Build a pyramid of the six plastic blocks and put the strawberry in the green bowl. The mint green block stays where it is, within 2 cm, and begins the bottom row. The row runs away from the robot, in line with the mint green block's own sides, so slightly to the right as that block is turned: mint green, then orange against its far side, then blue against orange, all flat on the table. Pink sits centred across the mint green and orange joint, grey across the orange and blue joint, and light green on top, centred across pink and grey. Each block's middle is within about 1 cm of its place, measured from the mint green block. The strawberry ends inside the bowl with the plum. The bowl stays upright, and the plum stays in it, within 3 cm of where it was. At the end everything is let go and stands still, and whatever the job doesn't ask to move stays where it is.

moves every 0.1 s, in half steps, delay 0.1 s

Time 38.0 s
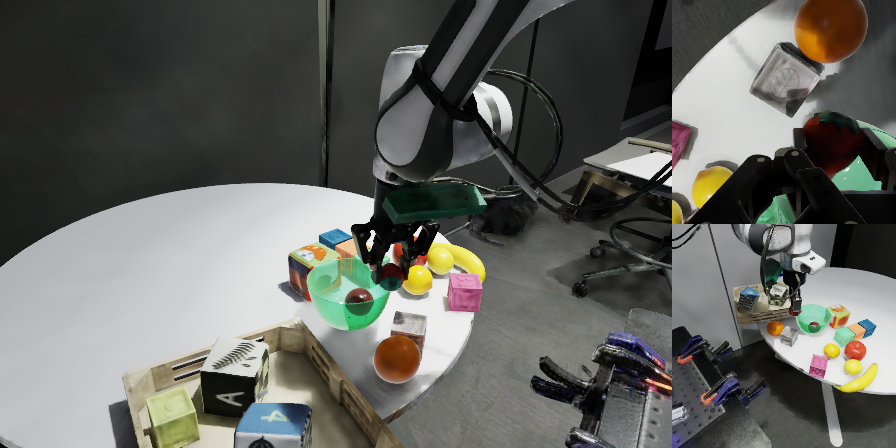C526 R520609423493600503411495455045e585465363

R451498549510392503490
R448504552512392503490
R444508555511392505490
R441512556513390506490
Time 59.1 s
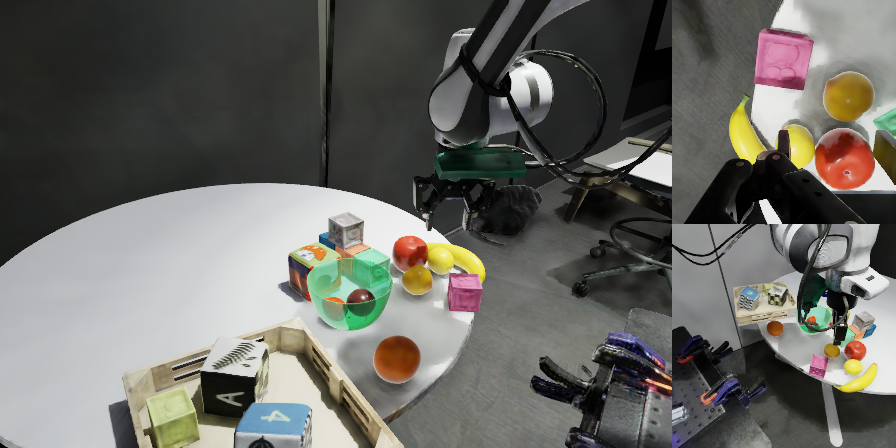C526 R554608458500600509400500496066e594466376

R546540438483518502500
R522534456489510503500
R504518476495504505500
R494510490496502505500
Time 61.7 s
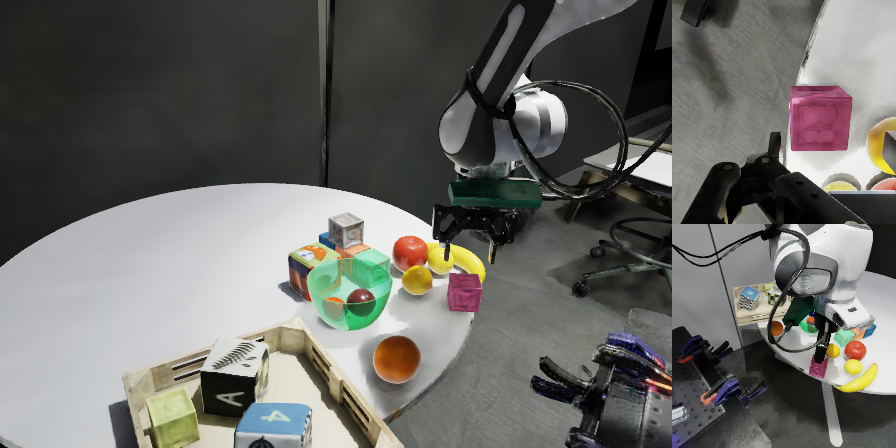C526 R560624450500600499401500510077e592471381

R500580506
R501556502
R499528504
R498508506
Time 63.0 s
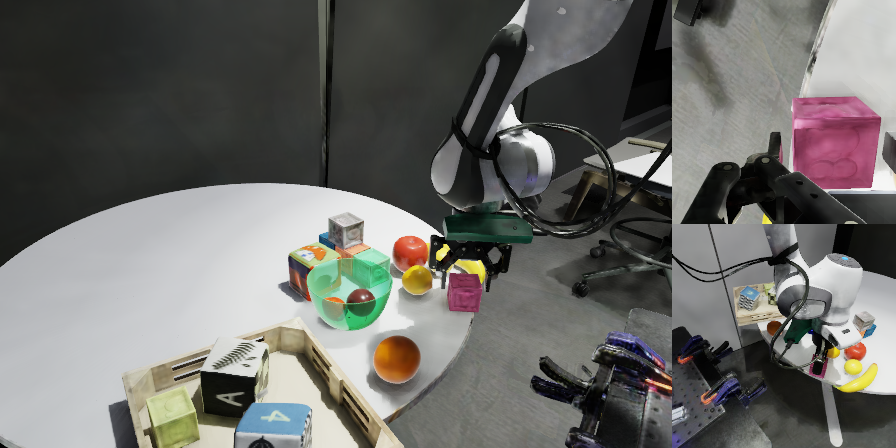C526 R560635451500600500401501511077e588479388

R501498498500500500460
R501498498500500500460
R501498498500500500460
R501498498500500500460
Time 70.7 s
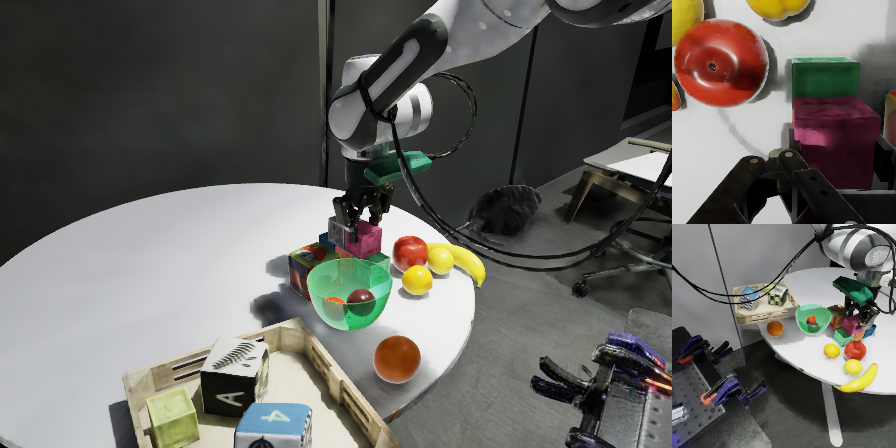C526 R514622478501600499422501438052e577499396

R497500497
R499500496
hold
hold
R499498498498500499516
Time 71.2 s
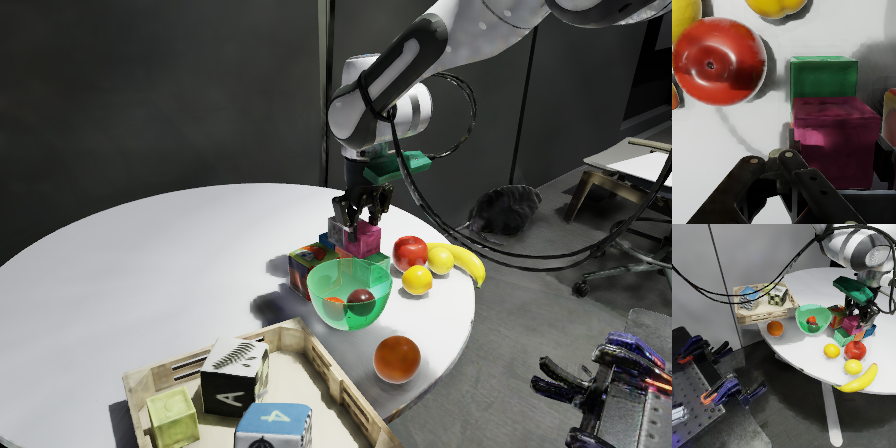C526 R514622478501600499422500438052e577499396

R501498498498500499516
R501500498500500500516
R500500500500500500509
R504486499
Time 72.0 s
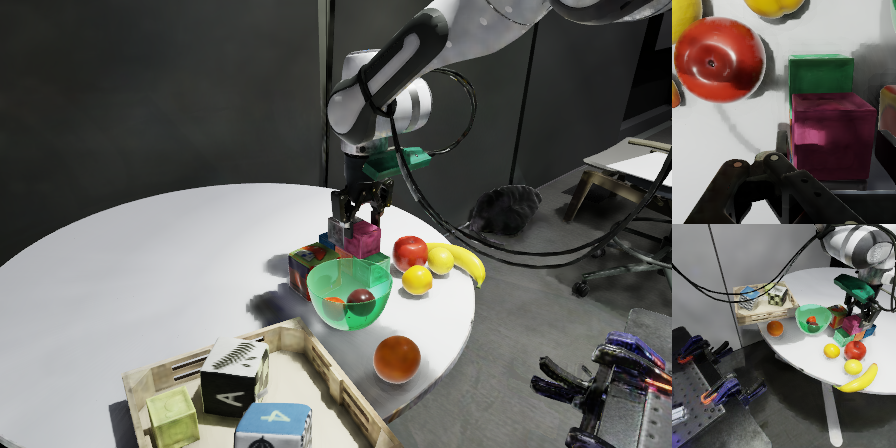C526 R513619479501600499421500438068e578497395

R477412448501494498500
R450444401501478498500
R432470361501462496500
R424488336502446494500
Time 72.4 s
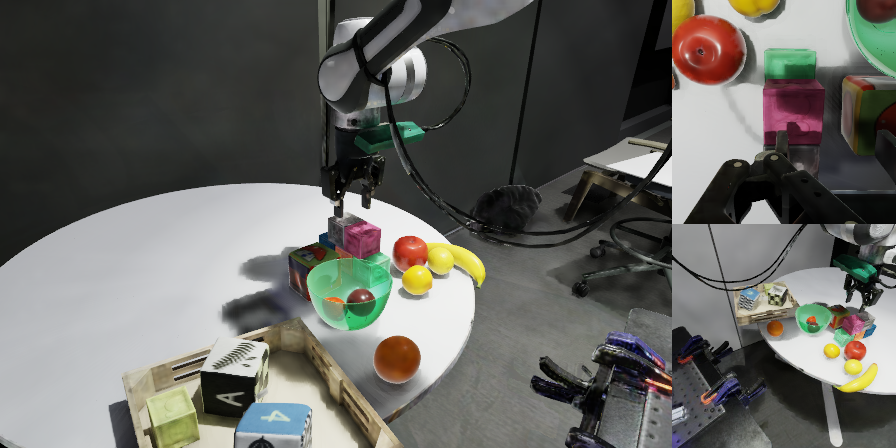C526 R506607472499600498424498435068e578491391

R423492332505436495500
R426492337507432498500
R429492344508430500500
R431492351508428500500
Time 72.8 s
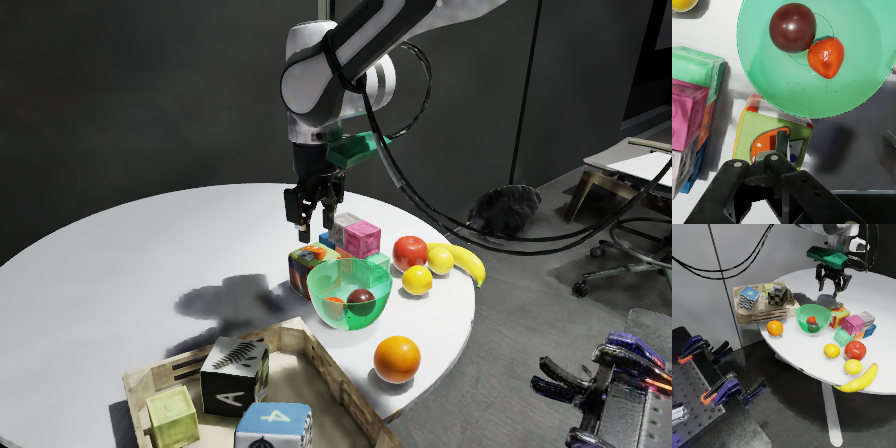C526 R490606446501600495447496416068e574487383

R430492352510428501500
R426494353510428503500
R423494355510428503500
R421494356510428503500
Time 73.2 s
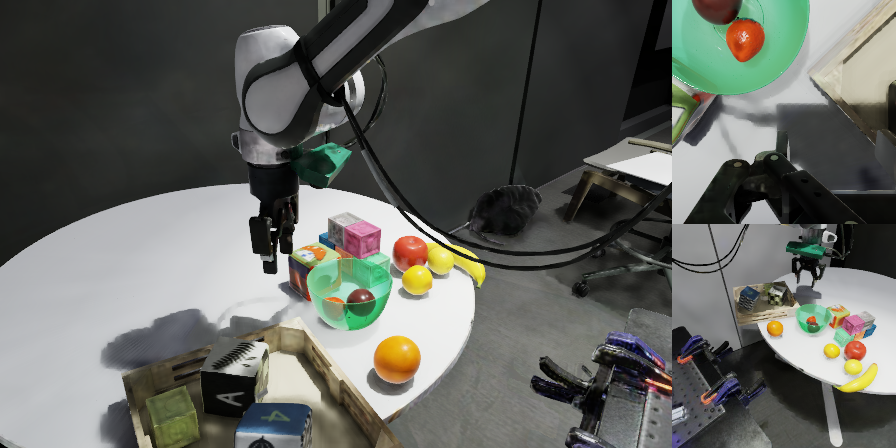C526 R476606421501600496479496402068e570485376

R419496358510428503500
R412498360510428503500
R405502362507426504500
R401512367508432502500
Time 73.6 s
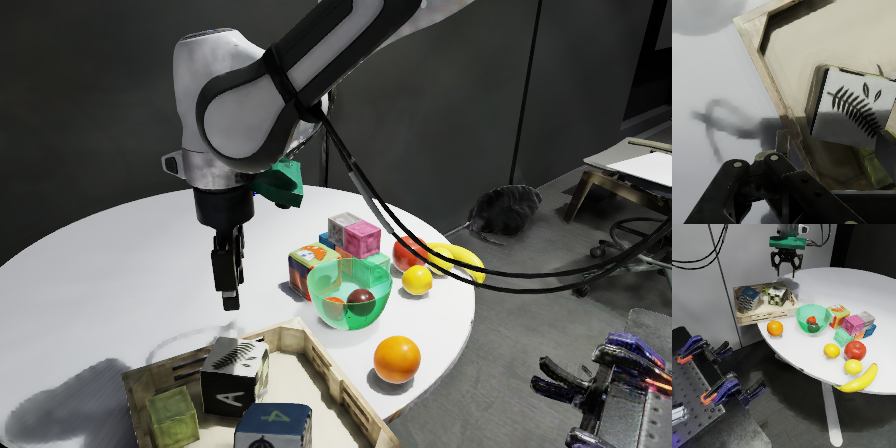C526 R461604393500600497518497402068e565486368

R402522374506436502500
R415540400506454500500
R427554424506470500500
R452558462508482500500
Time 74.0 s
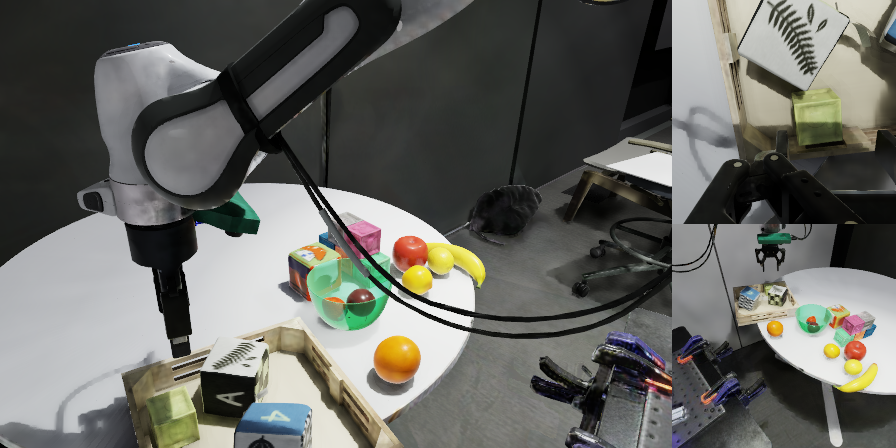C526 R450607375500600497540497408068e559492364

R472554488508488500500
R486536506508492500500
R490518514508494500500
R490506514508494502500
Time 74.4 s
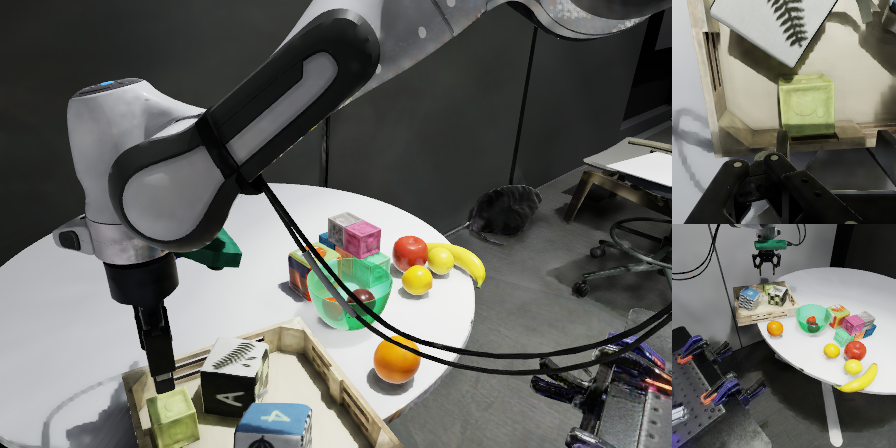C526 R447614370501600497544496410068e555498362

R491502512508494502500
R493502511508494502500
R495504511508494500500
R496504507506494500500
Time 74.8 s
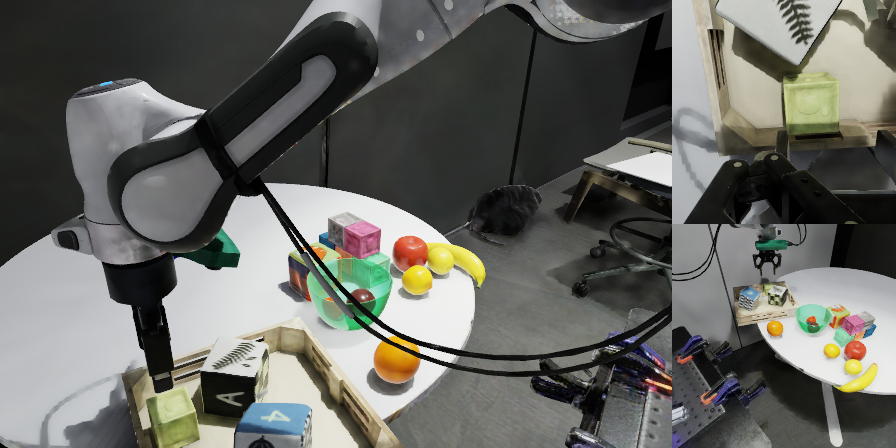C526 R446614371501600498544498410068e554499362

R496504505
R498502501
hold
hold
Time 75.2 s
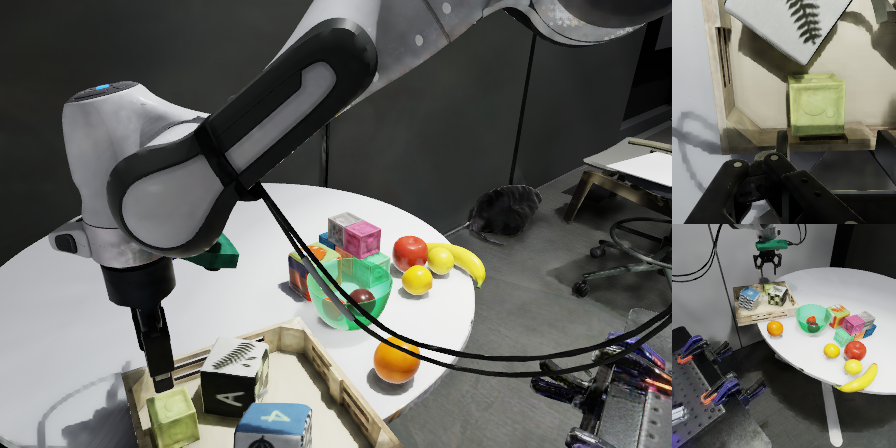C526 R446614371501600500546499411068e554499362

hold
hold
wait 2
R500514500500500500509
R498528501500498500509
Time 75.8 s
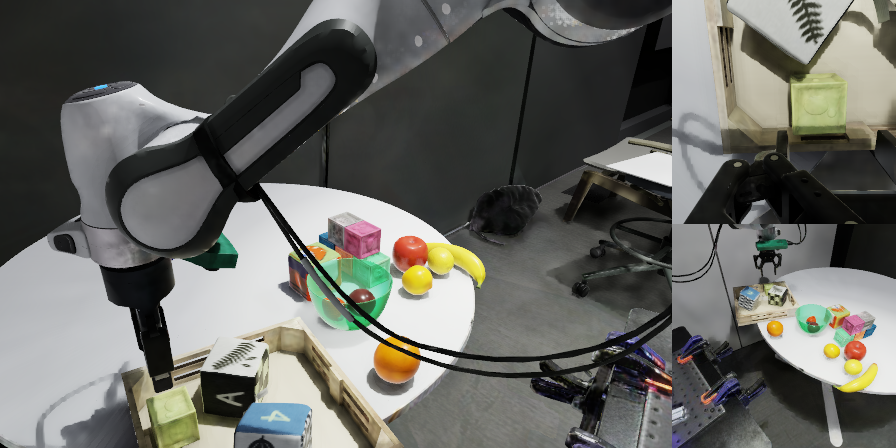C526 R445614371501600500546500411069e554500361

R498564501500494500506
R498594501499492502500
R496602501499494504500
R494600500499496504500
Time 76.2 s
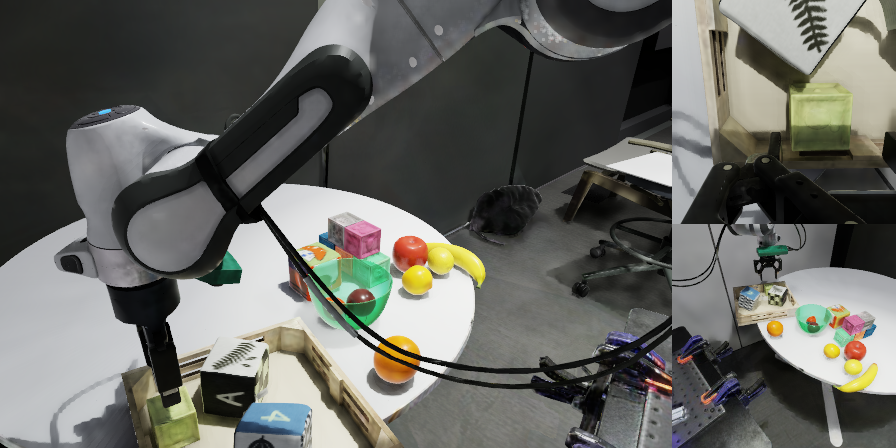C526 R447622372502600500549499413077e553503362

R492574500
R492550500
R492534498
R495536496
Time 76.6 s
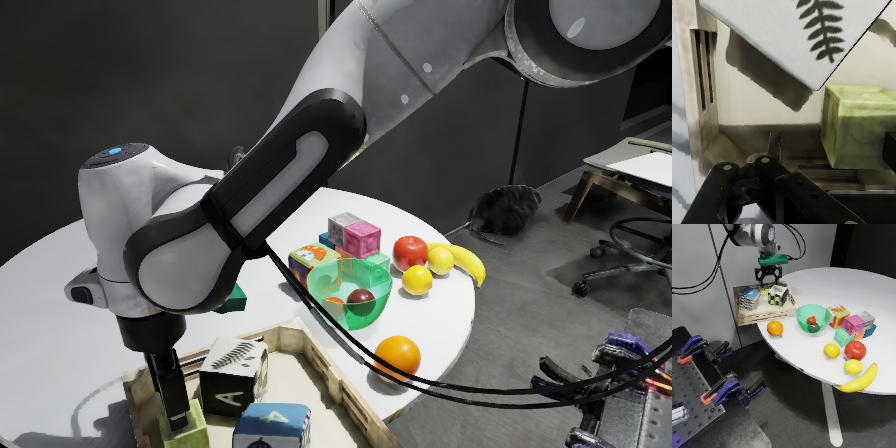C526 R447630372503600500550499413077e551509362

R495536496
R495536496
R495536496
R495534496
R495534496
R495534496
R495536496
R495536496
R495536496
R497534497
R497534497
R499522496
R503510497
R505480495
R506450493501504504500
R518440480501506504500
R534434466499510504500
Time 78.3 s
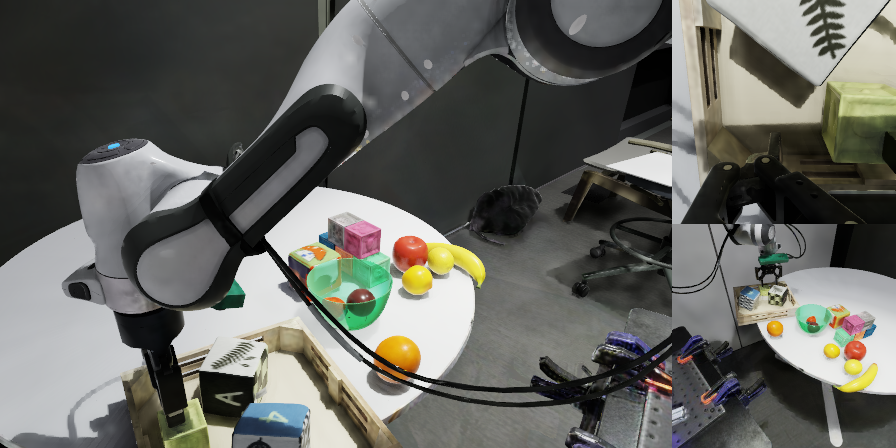C526 R446628372501600500550499413077e551507362

R543448458499512502500
R545462456498512501500
R538478467498510501500
R529486477497510503500
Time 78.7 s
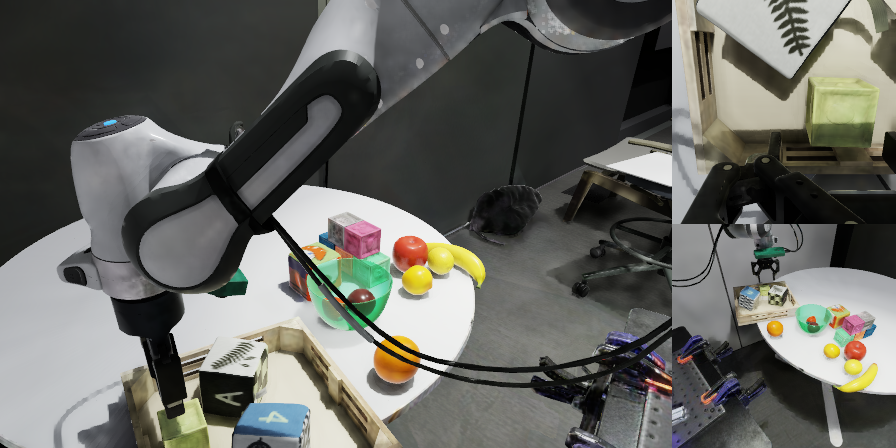C526 R449622369502600501549500413077e553501361

R523490484497508503500
R518492486497508503500
R515490490497508503500
R513490489497508503500
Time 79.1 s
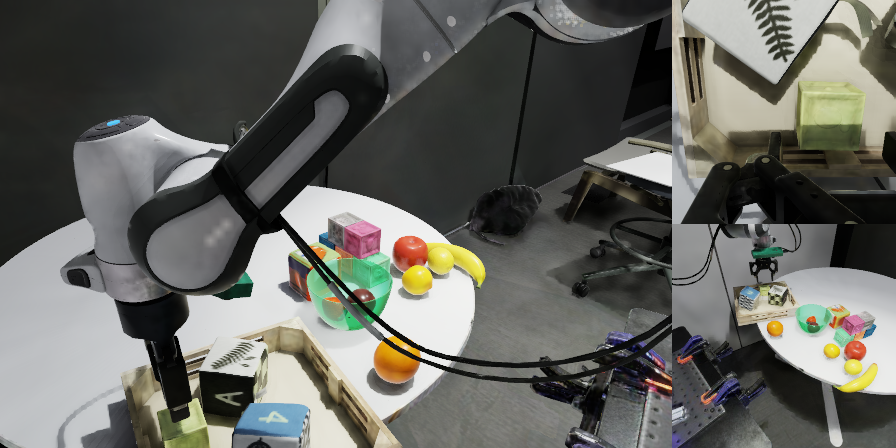C526 R450622367502600501548500412077e554499360

R515492492497506503500
R517498492
R517504492
R511506491
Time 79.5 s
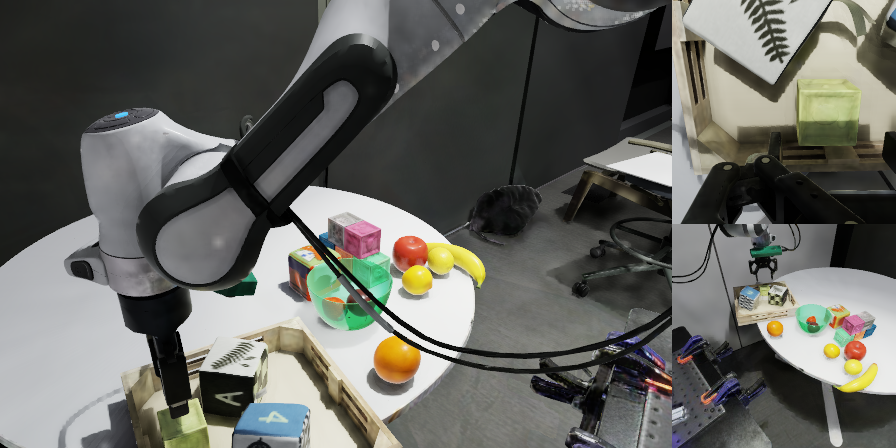C526 R451620367500600501546501411077e555496360

R504504493
R497502495
R494500498
R494500500
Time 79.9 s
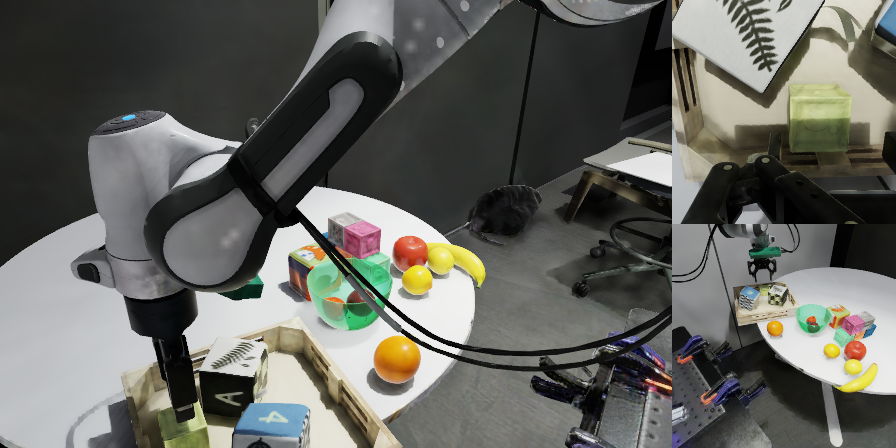C526 R453620366500600500545500411077e556495361

R496500501
R495500503
R495500503
R496500501
R496500501
R496500501
R496502501
R496502501
hold
R498504499
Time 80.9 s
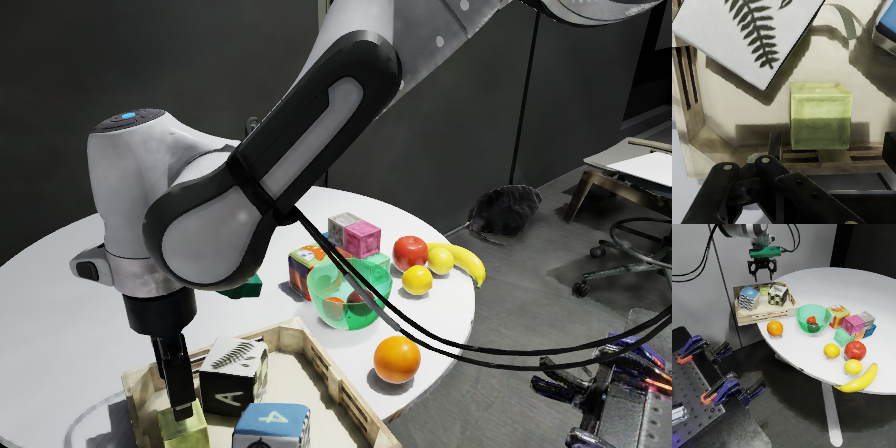C526 R452620366500600500545500411077e556496361

R500504500
R500504500
R496522499
R492540500
R492566500
R492584500
R494578500
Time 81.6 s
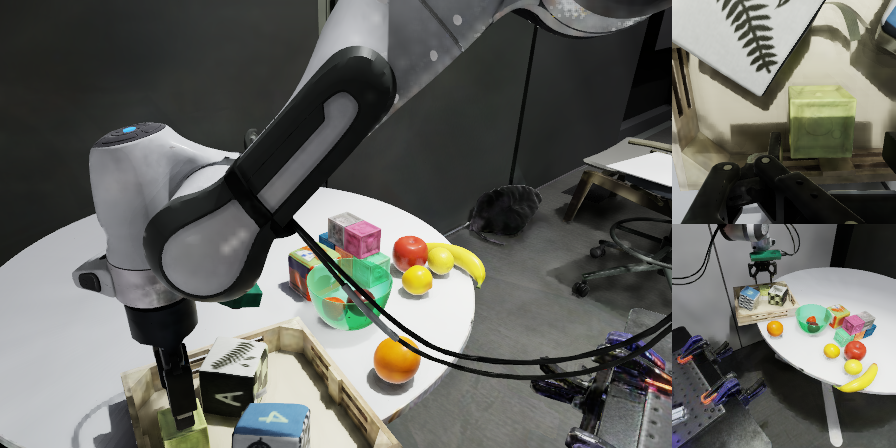C526 R453626366501600499544498410077e554499361

R495564503
R494538507506496502500
R493516511506496502500
R491502510508496502500
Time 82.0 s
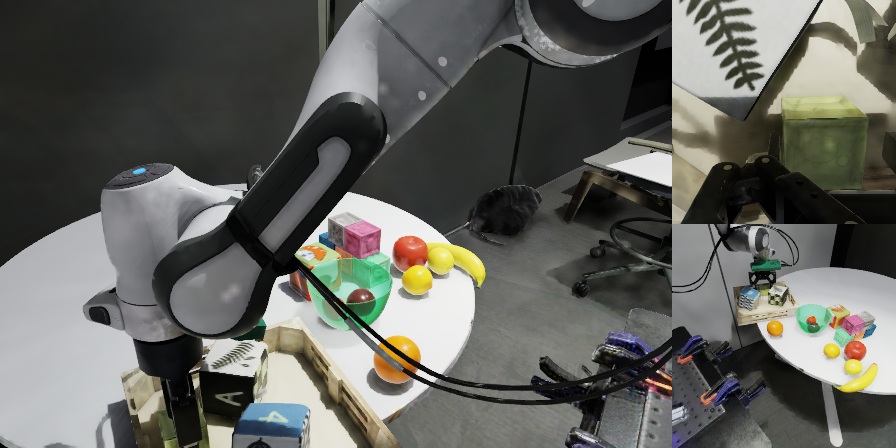C526 R453634365501600497544497410077e552504362

R493498511508496502500
R495500511508496502500
R497502510508496500500
R497502510506496500500
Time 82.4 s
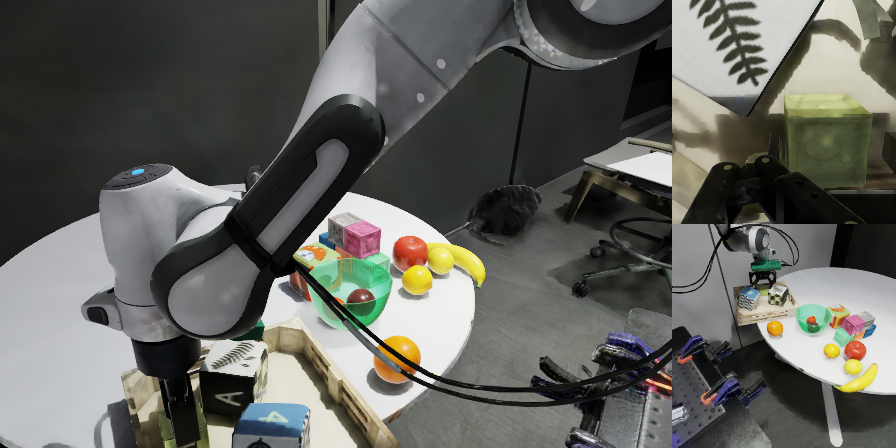C526 R452634365501600497544497410077e552505362

R498500508
R499500504
hold
hold
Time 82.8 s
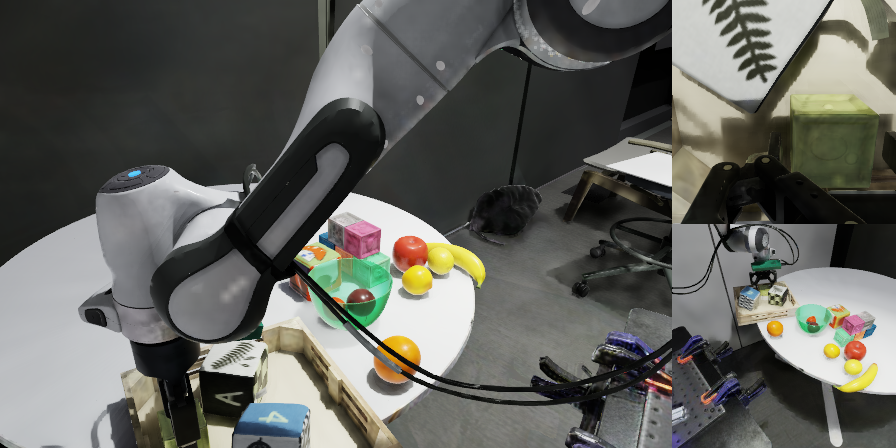C526 R452634366500600500546500411077e552505361

hold
hold
hold
R500500500500500500460
R500500500500500500460
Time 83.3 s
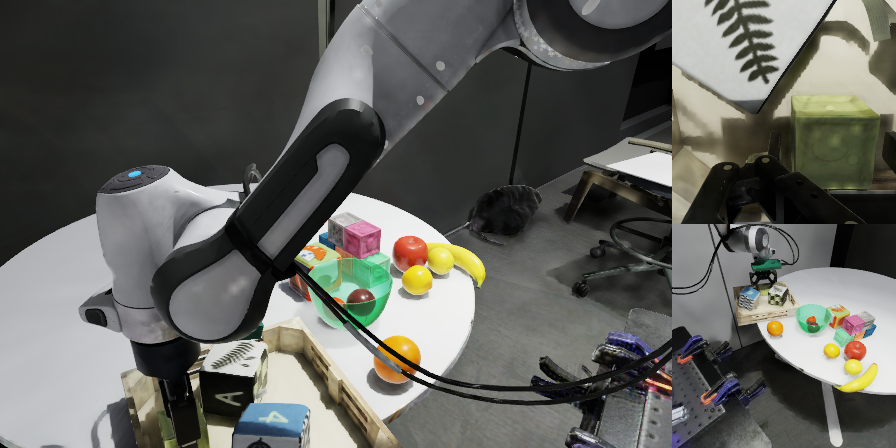C526 R452634366501600500546500411075e552505361

R500500500500500500460
R500500500500500500460
R500500500500500500460
R500500500500500500460
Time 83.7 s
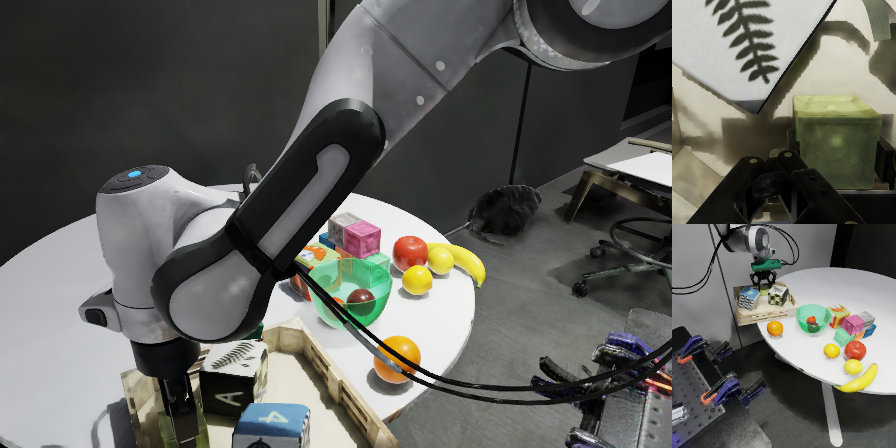C526 R452634366501600500546500411052e552505361

R500500500500500500460
R500500500500500500460
R500502500
R501502498
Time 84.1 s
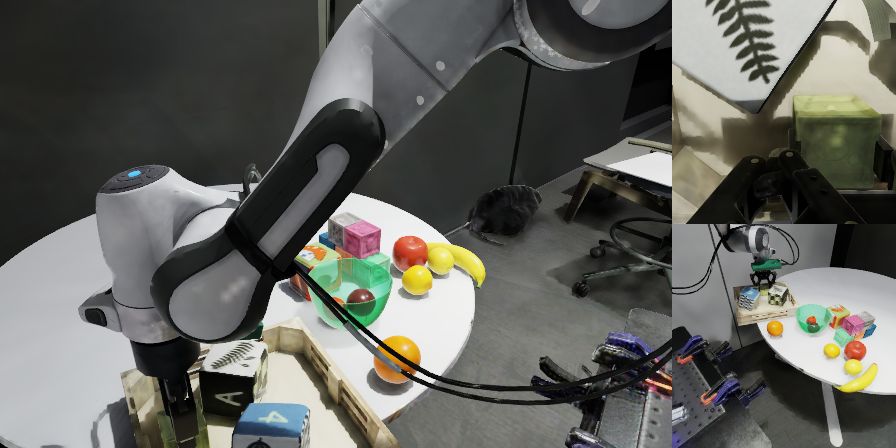C526 R452634366500600500546500411051e552504361

R501502498
R500502500
R500502500
R500502500
R500502500
R500502500
R505484495
R510468492
R515420490
R522374489
R527328499498512499490
R539300511499522498490
R563320557497540495490
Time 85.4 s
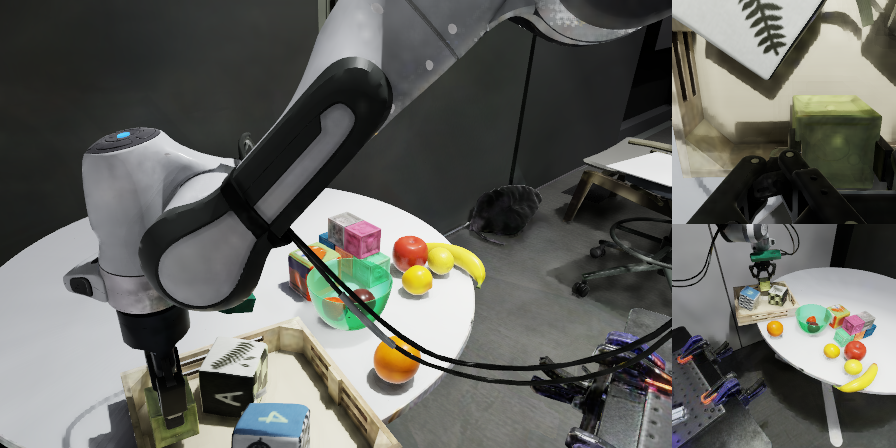C526 R449621366498600502545502411051e555498361

R583354597495550495490
R606412637493560494490
R617456658493564496490
R623482664493568496490
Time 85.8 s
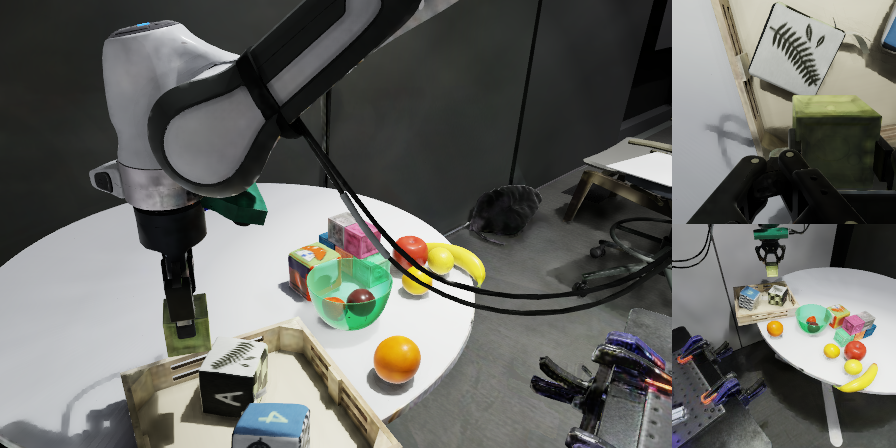C526 R457600387499600503520503402051e564484364

R619490657492568498490
R610486650494568500490
R603482648495568503490
R599480647495568505490
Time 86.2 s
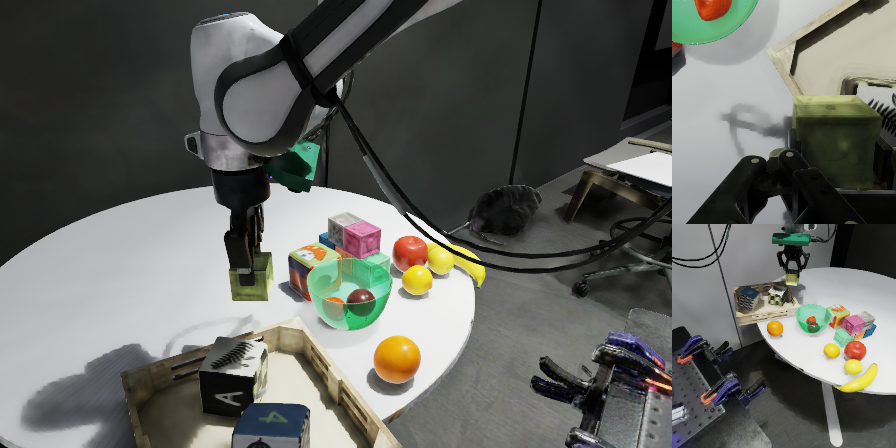C526 R472601412502600502492502400051e570482371

R596482649496568505490
R594482650496568505490
R589484651496568505490
R583482653496568505490
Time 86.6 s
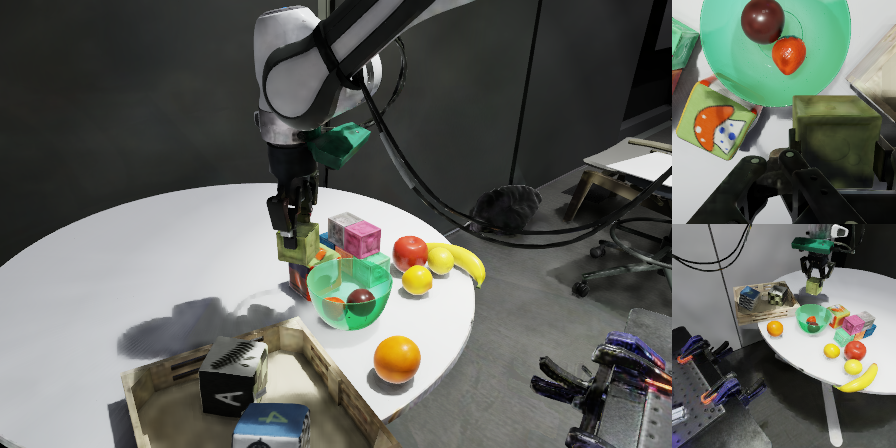C526 R487600438503600502460503408051e574482378

R576486655494568507490
R571494656495564505490
R569500656493560504490
R556508636493546504490
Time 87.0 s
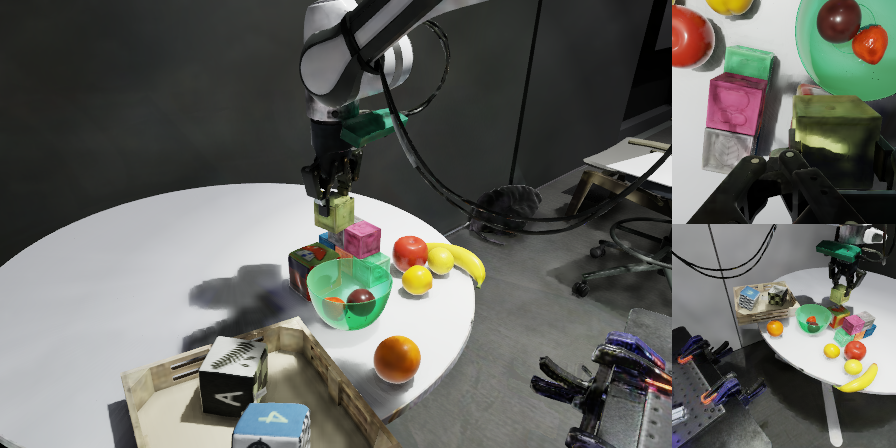C526 R501599464502600503434503425051e578484385

R543514617493532504490
R523520577493518504490
R507524543493512504490
R494514513491506504490
